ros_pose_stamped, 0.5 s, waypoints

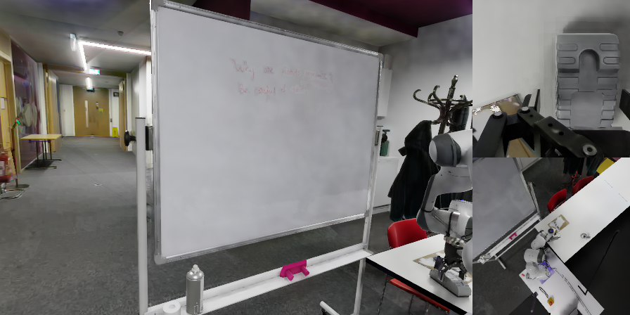R 271 -449 31, -1 -1 -100, 41 91 -1, 88. Camera -144 843 659, 86 -49 -15, -49 -87 4
pose: {position: {x: 0.2710, y: -0.4491, z: 0.0312}, orientation: {x: -0.212, y: -0.977, z: 0.006, w: 0.004}}
gripper: {position: 0.0877}

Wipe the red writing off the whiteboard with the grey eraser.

pose: {position: {x: 0.2709, y: -0.4472, z: 0.0337}, orientation: {x: -0.212, y: -0.977, z: 0.002, w: 0.003}}
gripper: {position: 0.0252}
